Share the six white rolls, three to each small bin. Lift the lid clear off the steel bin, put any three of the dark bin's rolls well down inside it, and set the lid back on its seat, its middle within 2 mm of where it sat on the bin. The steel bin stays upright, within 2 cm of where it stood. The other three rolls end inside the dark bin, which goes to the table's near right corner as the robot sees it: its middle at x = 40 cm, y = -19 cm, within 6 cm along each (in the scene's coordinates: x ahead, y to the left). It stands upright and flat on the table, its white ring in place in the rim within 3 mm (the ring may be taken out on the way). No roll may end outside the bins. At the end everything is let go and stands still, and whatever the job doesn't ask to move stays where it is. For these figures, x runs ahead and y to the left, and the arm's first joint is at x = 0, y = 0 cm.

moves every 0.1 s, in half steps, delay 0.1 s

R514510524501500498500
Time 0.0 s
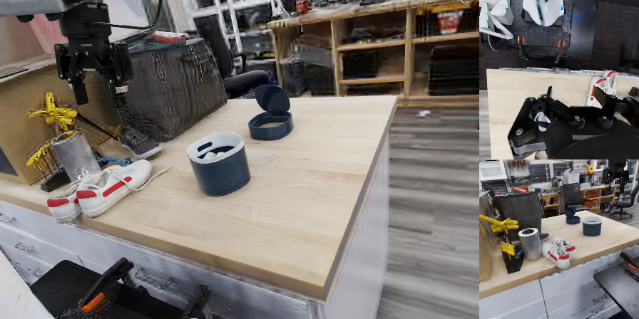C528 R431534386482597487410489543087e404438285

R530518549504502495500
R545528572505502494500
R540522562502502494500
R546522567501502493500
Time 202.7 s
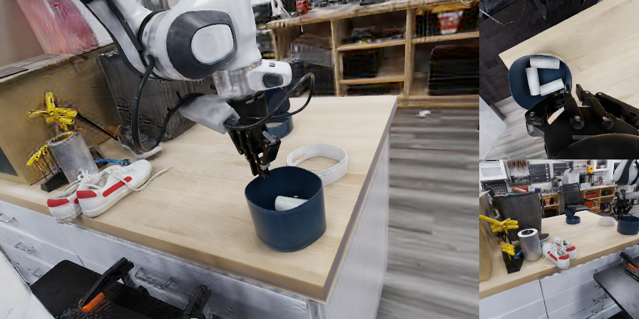C528 R494581389500600502441499581019e432438326

R529436546
R534470550494502501500
R540500562493504502500
R548520571493506502500
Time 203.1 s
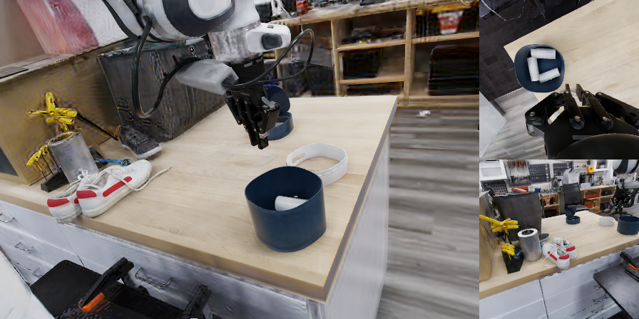C528 R497568395501600503440498580019e428437322

R553528581493506502500
R555532588493506502500
R557532592492506504500
R556532593493506505500
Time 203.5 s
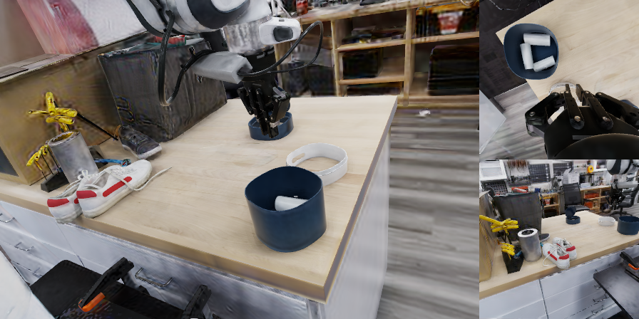C528 R503569405502600503441499581019e434440329

R556530596493506505500
R556532596495506503500
R553530591495506503500
R541530571495504503500
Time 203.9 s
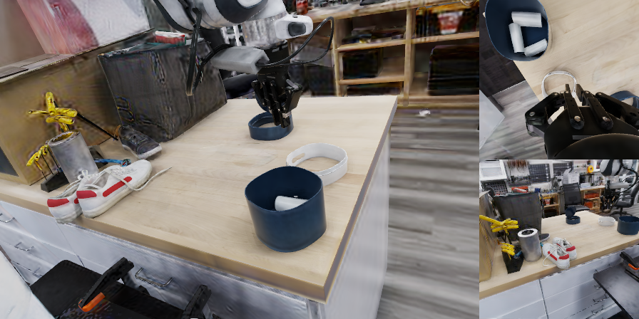C528 R510570418502600502441499581019e440445339

R535528561496504505500
R530526552496506505500
R528524548496506505500
R525522543495506503500
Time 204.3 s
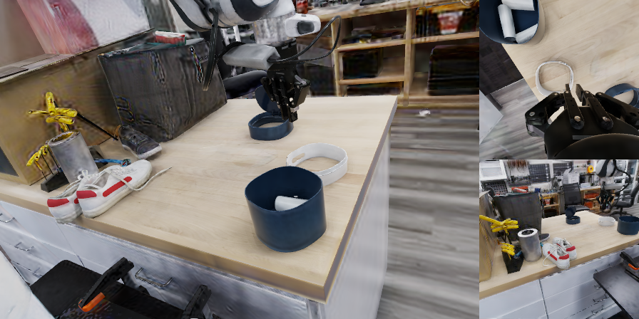C528 R515571426502600502441499581019e444450345

R518522538495506503500
R515522532496506505500
R514522527496504505500
R514522524496504505500
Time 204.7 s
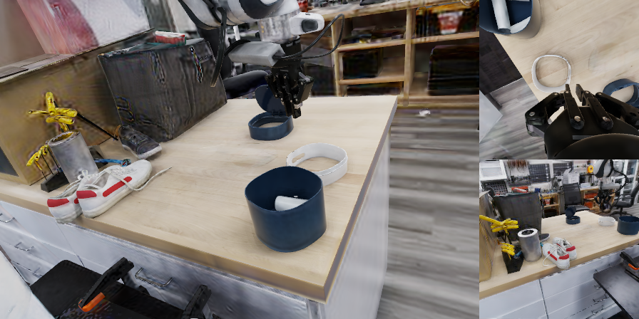C528 R518572431501600502442499581019e446453348

R514522524498504503500
R513522523498504503500
R508522516496506505500
R504520511496506505500
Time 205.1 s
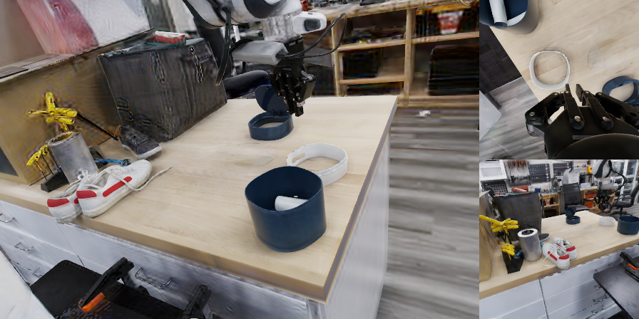C528 R519572433502600502442499581019e447455350

R504520508495506503500
R503520505495504503500
R502520504496504502500
R502520504496504502500
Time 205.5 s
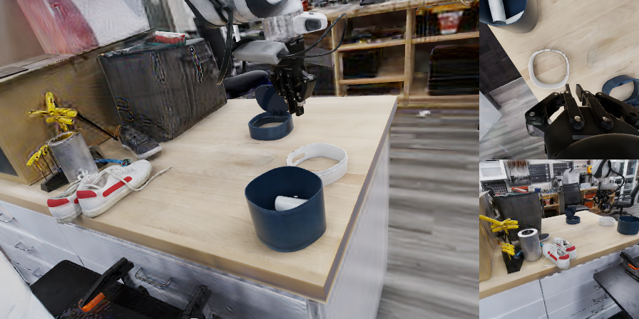C528 R520572434501600502442499581019e448456351

R503518502
R503512502
R504506501
R504500498
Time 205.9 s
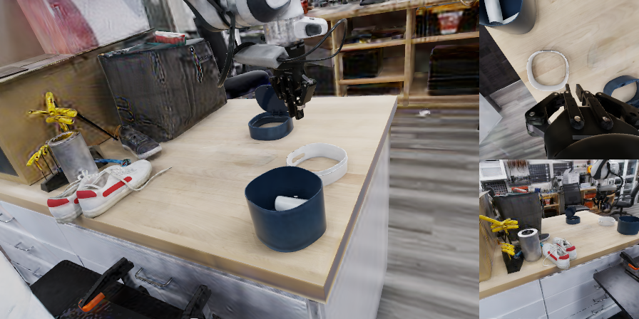C528 R519575435500600500443500582019e449457352

R502496497
R502494494
R502496494
R499496494
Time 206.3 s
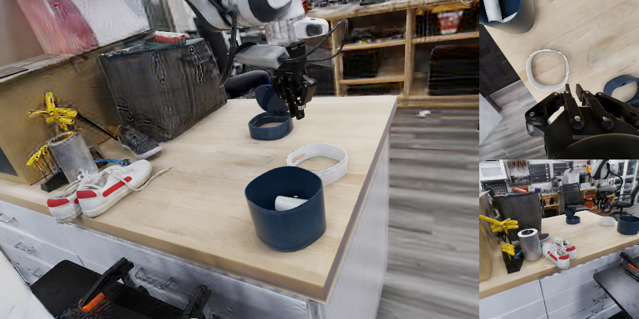C528 R520575435500600500443500583019e449458352

R498498496
R497498498
R497498498
R497498498
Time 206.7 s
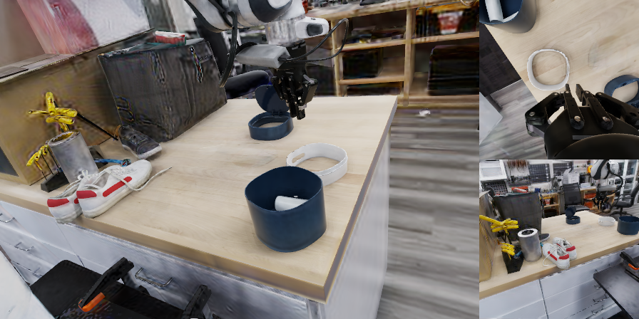C528 R520575435500600500443500582019e449458352

R498498496
R498498496
R494520495
R489542491
R486564489
R488580493
R491586498504498498500
R494580501
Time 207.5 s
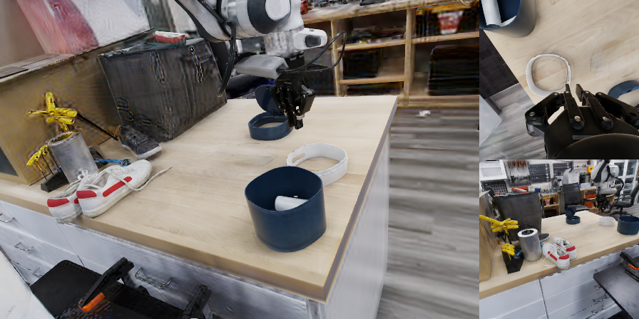C528 R518581433499600498443501582019e450459353

R498566503
R501554506
R502544507
R504538508
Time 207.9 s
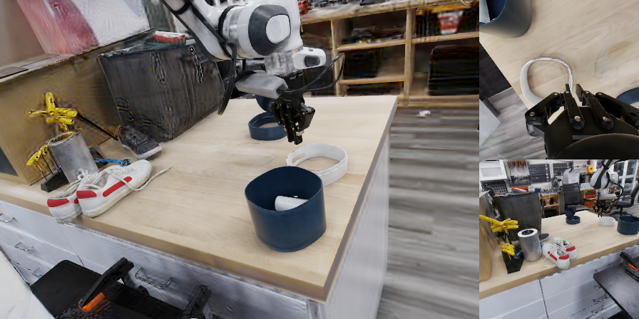C528 R516590432499600498443501582019e451462355

R505532507
R505530507
R505530507
R505532507
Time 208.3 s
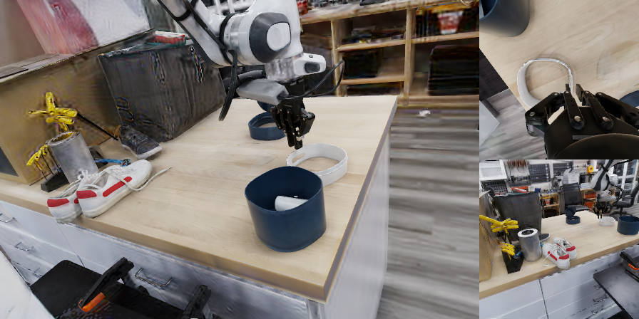C528 R516593432499600498443501582019e452463356

R507534508
R507528508
R507524508
R507518508
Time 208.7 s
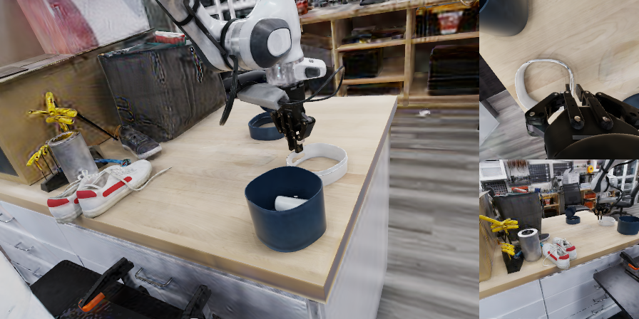C528 R516595432499600498443501582019e453464357

R507514508
R507514508
R507514508
R505512507
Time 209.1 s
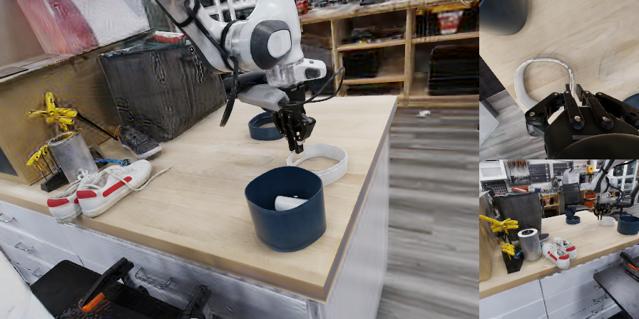C528 R516596432500600499443501582019e453464357

R502510504
R500506503
hold
hold
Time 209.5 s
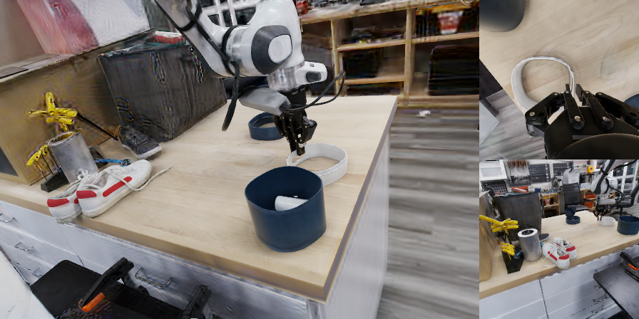C528 R517598433501600500443500582019e453465358

R497496500
hold
hold
hold
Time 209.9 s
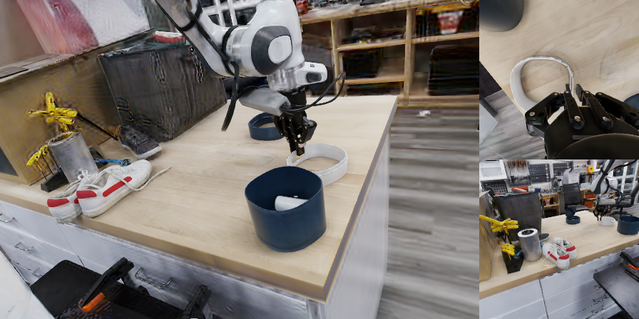C528 R517598433500600501443500582019e453465358

hold
hold
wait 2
R500496500500500500480
R498496499500500500480
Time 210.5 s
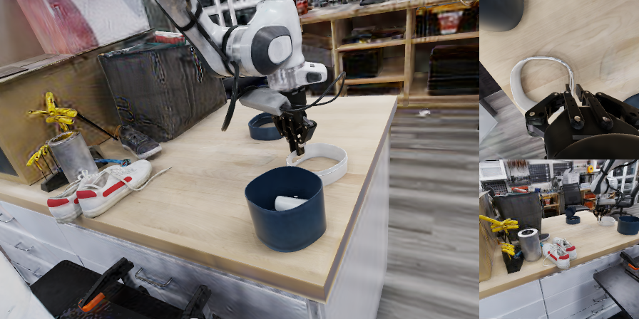C528 R517598433500600501442499582018e453465358

R498498499499500502483
R498498499499500502492
hold
hold
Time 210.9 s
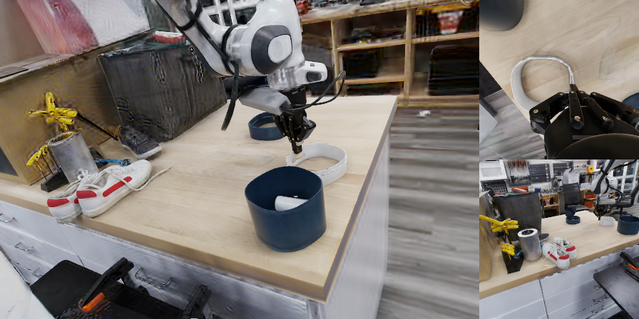C528 R517597433500600501442499582002e453465357

hold
hold
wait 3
R501458498
R502416501
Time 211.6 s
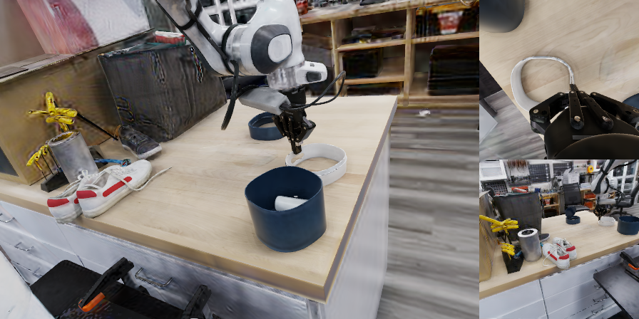C528 R517597433499600500442499582002e453464357

R502378501
R503356500
R504350498
R504354495
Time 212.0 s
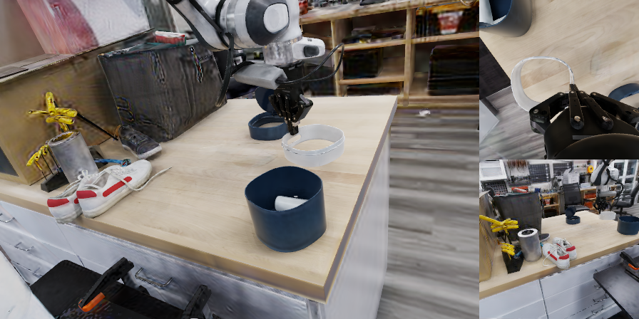C528 R516581433499600501442499582002e450458353

R505402497
R507450498
R508490499
R510512500
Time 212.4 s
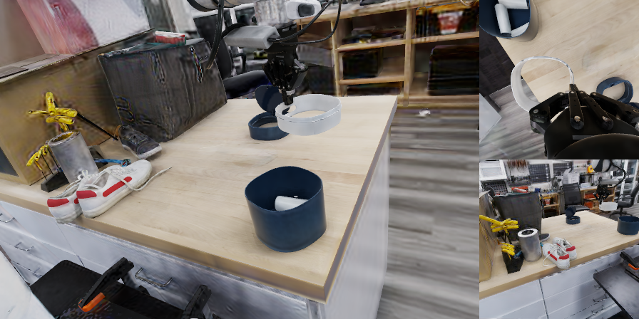C528 R516564433498600501442498582002e445452347

R510516500
R510514500
R512512502
R510506503
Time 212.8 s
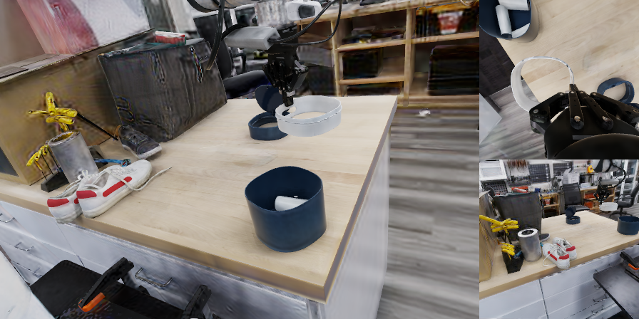C528 R516565432498600501443498582002e445452347

R509502507
R508498509
R508498509
R506498505
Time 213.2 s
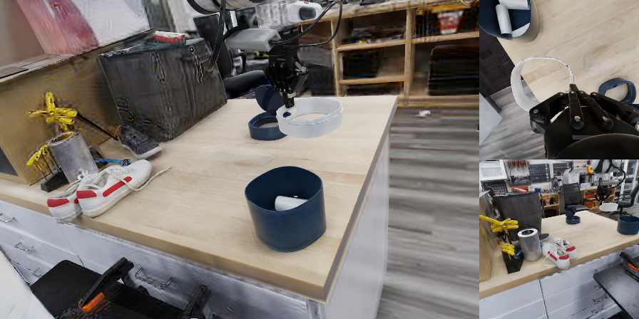C528 R516566432498600500442499582002e446452348

R506500502
R504502501
hold
hold
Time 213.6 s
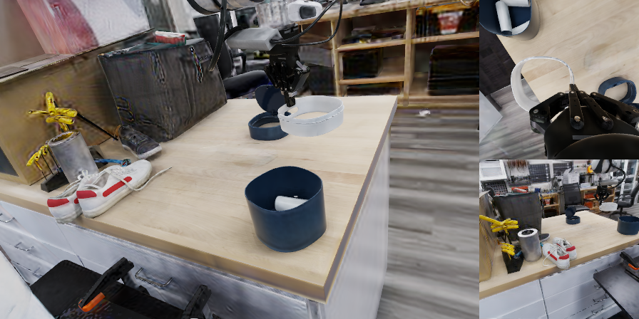C528 R517566433499600500442499581002e446453348

hold
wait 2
R486498473498500496498
R472498445498500493498
R457498419499500492498
